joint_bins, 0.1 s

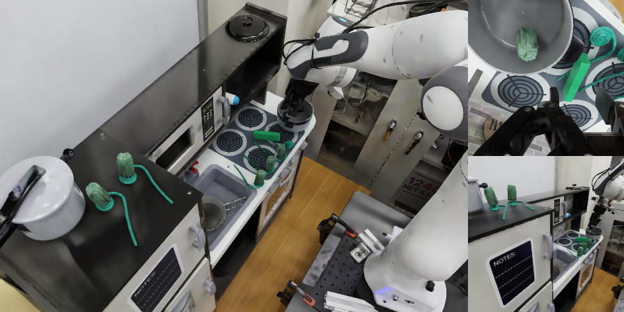R joints -12 5 -21 -131 29 138 -88, 491 -255 116, 27 18 -95, -54 84 0, 44. Camera 215 506 964, 31 -50 -81, -85 -53 0

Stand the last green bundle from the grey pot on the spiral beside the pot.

125 132 127 134 128 123 120 126
